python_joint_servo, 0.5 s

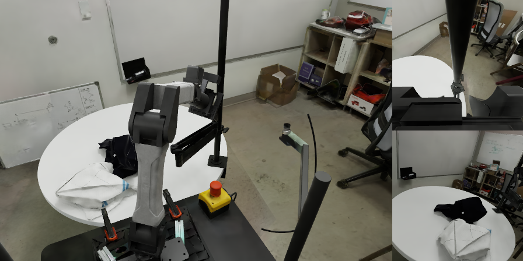R joints -39 112 89 -17 16 12, 386 -359 286, 41 -68 -61, -85 -52 2, 62. Camera -391 38 847, 74 -33 -58, -41 -91 0
arm.servo_j([-0.676, 1.954, 1.558, -0.291, 0.280, 0.205])
arm.gripper.move(0.062)

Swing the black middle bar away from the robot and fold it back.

arm.servo_j([-0.679, 2.121, 1.558, -0.170, 0.334, 0.278])
